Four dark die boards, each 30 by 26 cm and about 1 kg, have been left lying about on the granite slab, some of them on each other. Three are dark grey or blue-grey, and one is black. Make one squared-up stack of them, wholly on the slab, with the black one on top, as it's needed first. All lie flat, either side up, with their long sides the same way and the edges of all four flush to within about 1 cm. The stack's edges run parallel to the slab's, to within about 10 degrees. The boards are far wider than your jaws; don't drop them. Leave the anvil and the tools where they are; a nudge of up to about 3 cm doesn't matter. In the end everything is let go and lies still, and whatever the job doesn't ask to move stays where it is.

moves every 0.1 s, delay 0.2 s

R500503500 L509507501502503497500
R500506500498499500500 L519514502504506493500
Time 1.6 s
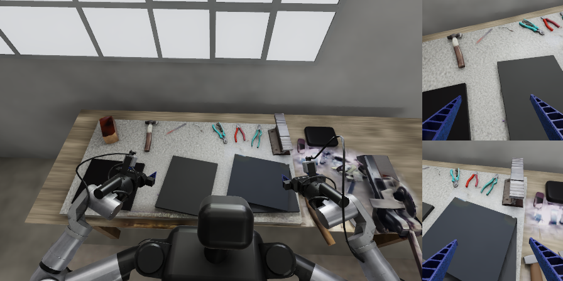C555 R587717361484558580598501520104e615684245 L425721367524560577595501470103e383691255

R501511499497498500500 L532526502506510489500
R501513499496498500500e506509507 L542534503508514485500
R501516499495498501500e507510508 L548541504506518483500
R500517499495497501500 L550543507506520482500
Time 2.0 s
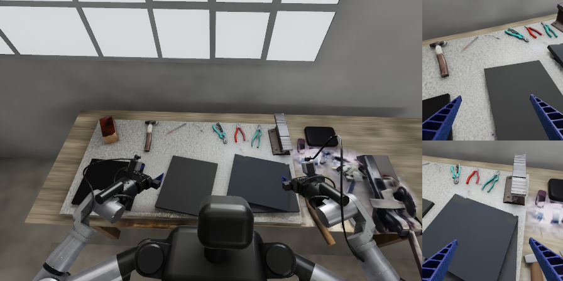C555 R587720361482560578598501522104e616684246 L436728368540549578590493458103e383694255

R501522498494497501500 L549543513502521485500
R501525498493496500500 L553544517500525488500e490561565
R501528498492496501500 L557539520493527497500e495529586
R502529498492496501500 L558530519490526503500e502508591
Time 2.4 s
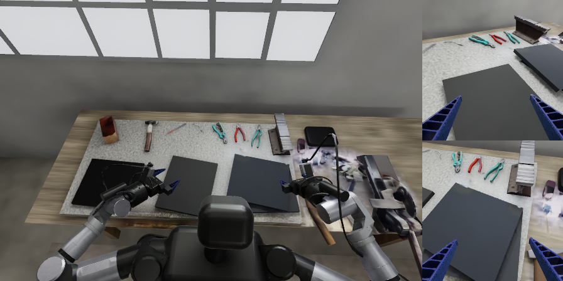C555 R587730360477567571596504527104e618686249 L456745372571532563570478432103e378707271

R502517499496498500500 L543520515492520507500e506497574
R501516499496498501500 L541513510490515512500e511486567
R500512499497498500500 L531505507492508513500e511484549
R501517499495498500500 L537501505492508515500e519492553
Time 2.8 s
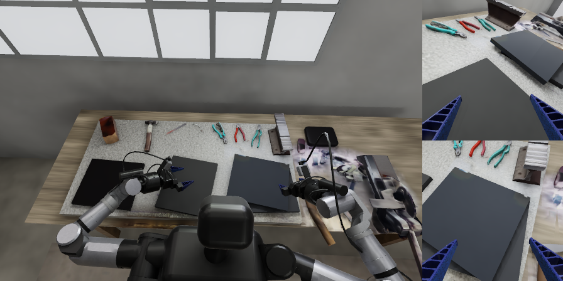C555 R587739359473572564595507532104e619685253 L474754376582543538552471420103e380713295

R501512500496498500500 L528500503495506511500
R502515499495499501500 L540496500495504513500
R502521498494497501500 L556501496490503520500
R501522498494497501500 L570494493494505521500
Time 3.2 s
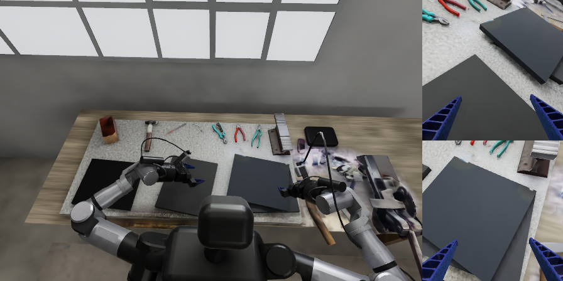C555 R587744359472576559594509533104e620685256 L485755377575560528552472419103e388710314

R501518499495498500500 L567495492495502520500
R501515499496498500500 L560497491496501518500e581491548
R501513499497498500500 L554497493498500516500e580491533
R501509500 L539498495498499510500
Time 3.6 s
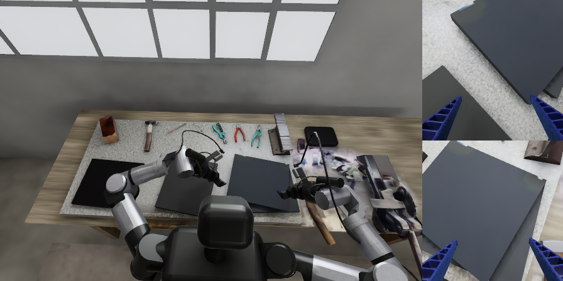C555 R587752358469580551592512537104e621684261 L515755372551584517558481421103e418706340

R501506500498500501500 L526498497499500507500
R501503500 L511500500500499504500
R501502499 L504499500
hold
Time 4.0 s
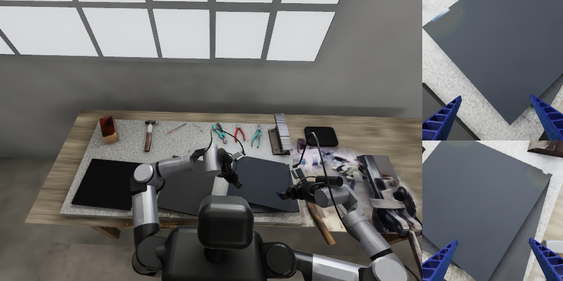C555 R587755358468581549592514538104e621684263 L527755370541590516560486421103e437704347

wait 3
R499510500 L500510501
R499519500 L500519501
R496527499 L502529498
R495531500 L505533497
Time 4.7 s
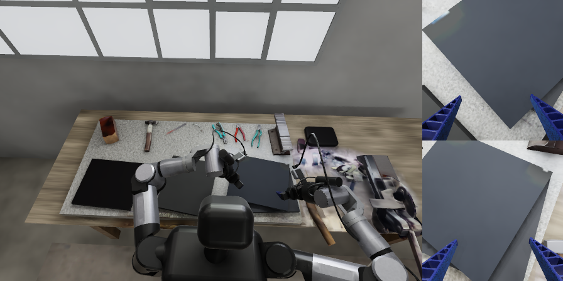C555 R587759358468581549592514537104e621684264 L527758371541590517561487421103e438705347

R493524499 L505526496
R493515499 L505516496
R492507501 L508507497
R491502501 L508502497499501499500
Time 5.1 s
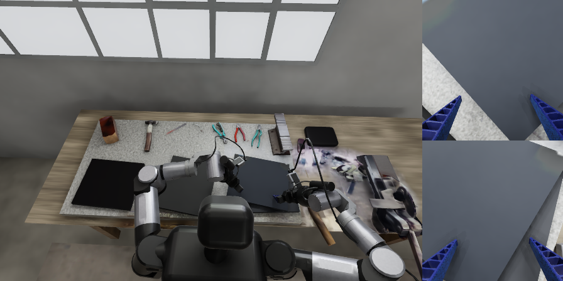C555 R585768359468581549592514537104e622684267 L529768370541590517560487421103e439710347

R491499501501498500500 L508498496e505506500
R490497501 L509497495499501498500e504506500
R490494502 L511494496499502496500
R490492504502498502500 L511491496500502496500
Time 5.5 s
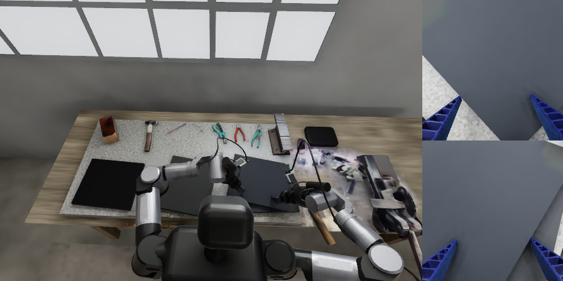C555 R584769359468581549592513537104e622684268 L530769370540590516560487421104e441711347

R491487505502498502500 L511486496500501497500
R491482505502498502500 L511481496500502497500
R492482505503498501500 L511481496501502496500
R493485504 L511484496501502496500
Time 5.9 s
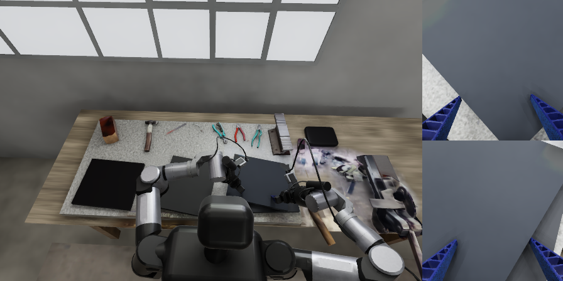C555 R584767358468582548592514538104e622684268 L530766370540590516561487422104e441711347

R492491503 L510489496500502497500
R491494503 L510491497500502497500
R491494503 L510493497500502497500
R491495503 L510493496500502497500
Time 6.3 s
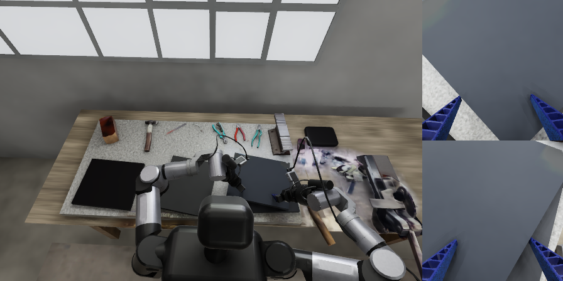C555 R584764359468581549592514538104e622684266 L530764370541590516560487421104e441710347

R491495503 L510493496500501497500
R492495503 L510493496501502497500
R492495503 L510493496501502497500
R492495503 L510493496500502497500
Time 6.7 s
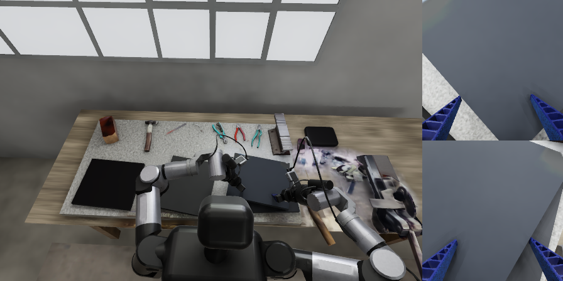C555 R584764359468581549592514538104e622684266 L530764370541590516561487422104e441710347

R492495503 L510493496500502497500
R492495503 L510493496500502497500
R492495503 L510493496500502497500
R492495503 L510493496501502497500
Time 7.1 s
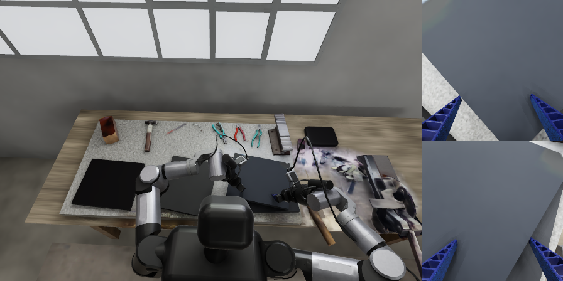C555 R584764359468581549592514538104e622684266 L530764370541590516560487422104e441710347

R492495503 L510493496501502497500
R492495503 L510493496500502497500
R492495503 L510493496500502497500
R492495503 L510493496500502497500
R492495503 L510493496500502497500
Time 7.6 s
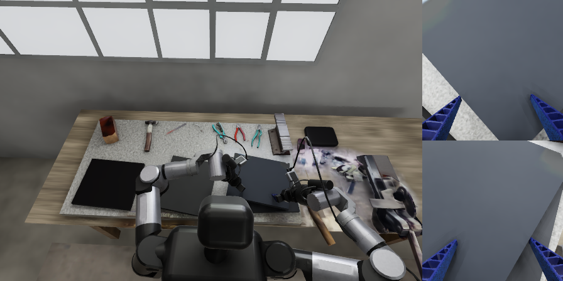C555 R584764359468581549592514538104e622684266 L530764370541590516560487421104e441710347

R494493502501496501500 L515491490500500496500
R496491501501493502500 L520488484501497496500
R505493501501489502500 L529489473501494496500
R510496499501486502500 L534492465500491496500
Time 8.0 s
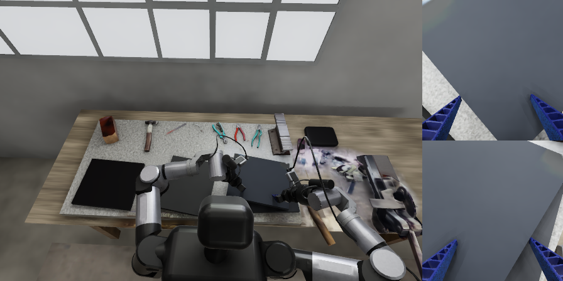C555 R585763358466581547590514542104e622684267 L531763369540590518565487425104e443709348

R510502500500486502500 L534498464501492496500
R508506501500487502500 L531503469501492497500
R501509500500493502500 L522506480500498497500
R495509501 L513506491501502497500e506511499
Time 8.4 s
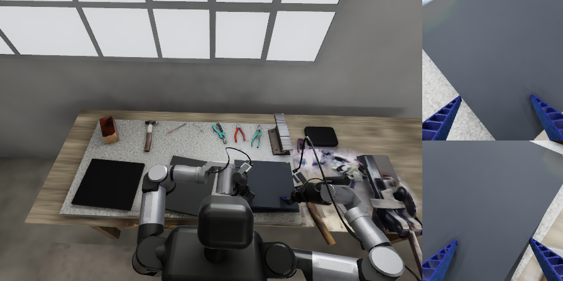C555 R594765357458581540580513558104e622685268 L539766357535590525578487439104e450709348

R491507499 L508505497
R492505498 L507503494499502498500
R497502499499499501500 L503501495499501499500
R501499499499500500500 L500500496498500500500
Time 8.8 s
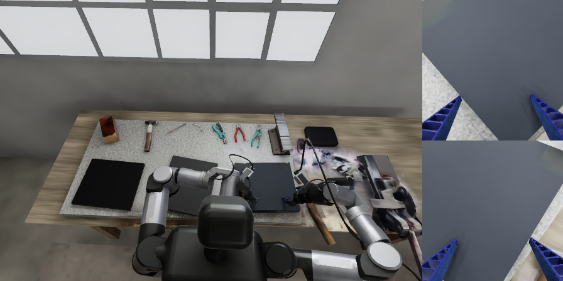C555 R595768358457581540580513559104e622685270 L540768356536590527578487439104e453711347

R505495500 L496496496
R508491501 L492492499
R507493502 L495494500
R502497502 L500498499
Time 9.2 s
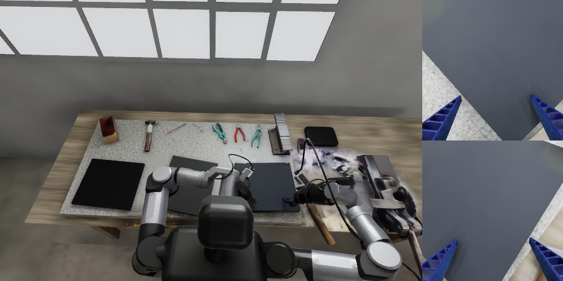C555 R596767357457581539579514559104e622685270 L538767355536590525578486439104e452711347

hold
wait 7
R497490499501499500500 L499494500
R494480499503499501500 L499488500
R486480497510493504500 L494487499496497500500
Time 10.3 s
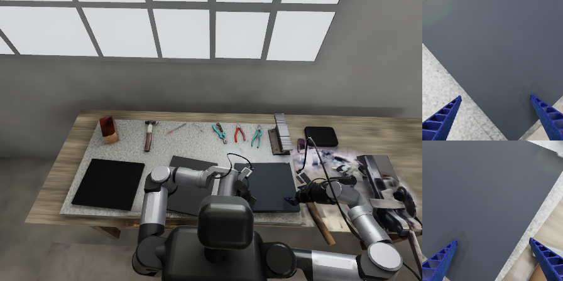C555 R596765358457581540579514559104e622685268 L538766355536590525578486438104e451710348

R479485494515487506500 L488490498492493500500
R486492494510482505500 L483494499490490500500
R494494497505477503500 L480498497488488501500
R481497511500477501500 L476500496488486502500
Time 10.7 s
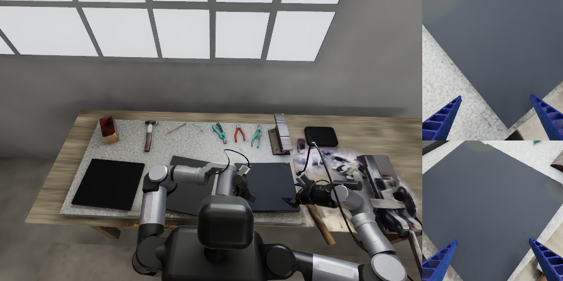C555 R590758356444571542566508575104e623689265 L534761353534592518582481446104e448708348

R459500521497473500500e505527563 L475500496489486502500
R439501528495473498500e500530577 L473500494490485502500
R425501533494475496500e493543587 L471500494491484503500
R411500537494476495500e484549595 L470500493492484503500
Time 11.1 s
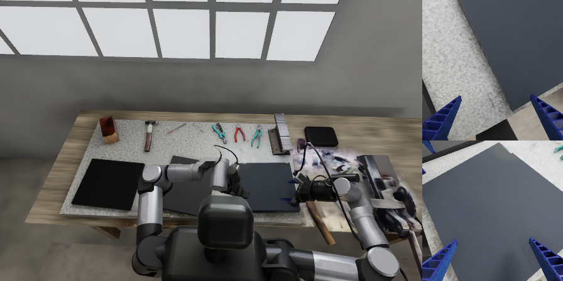C555 R583758359435569531551510586104e625699274 L523761351528596509592476469104e442708347

R397500540495476494500e473549606 L469500493494484503500e476489496
R386499542496477493500e461543611 L468501492496483504500e474486495
R381497541497479492500e450533610 L467500493498483504500
R386496537499483493500e442521599 L467500492499483504500
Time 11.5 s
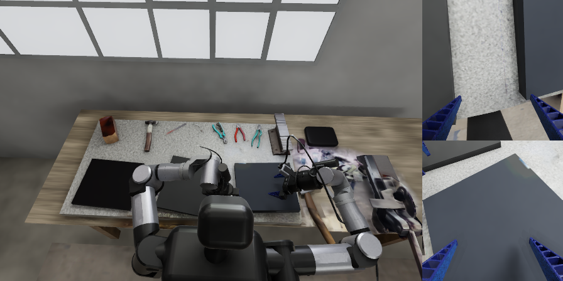C555 R564760368431570517538515591104e620711295 L510761348521598506598479496104e433706346

R401495530500487495500e441511578 L467500492500482503500
R427497521500492498500 L467500491500483503500
R442502520500496499500 L466500491501483503500e473484488
R439501518500496499500 L467500491502483502500e471482485
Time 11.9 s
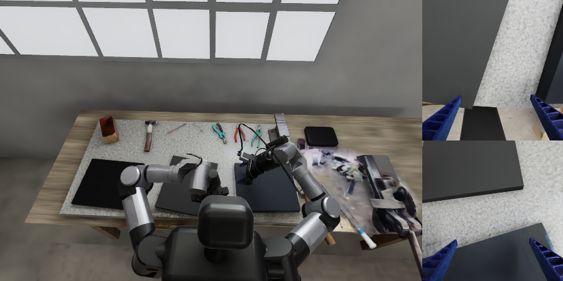C555 R525759382434575504523515596104e601719325 L496760344514599510596484522104e423701343

R438501519500497499500 L467500492502483502500
R439501519501497499500 L468500492501484501500
R440501519501497499500 L470500492500484500500
R448501516e443494514 L475501493500486500500
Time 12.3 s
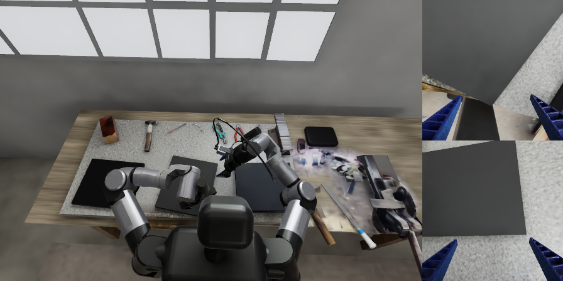C555 R500759390434575501518515597104e580718338 L483760341508599515588486546104e412696337

R457501514500499500500e448493508 L480501494499489500500
R466500511 L486501495499493500500
R471500510500499499500 L490500497499495500500
R486502506 L495500499499497500500e495494495
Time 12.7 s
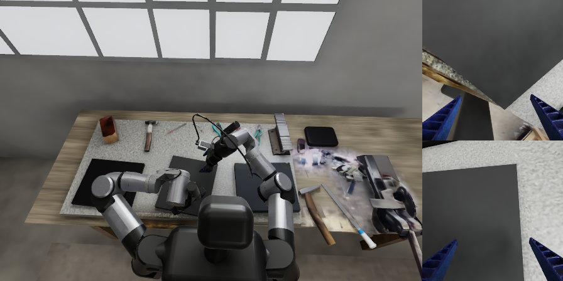C555 R480759396434575499515514598104e560715343 L474760339506599516579486560104e404694332

R497501502 Le498495497
R501501501
hold
hold
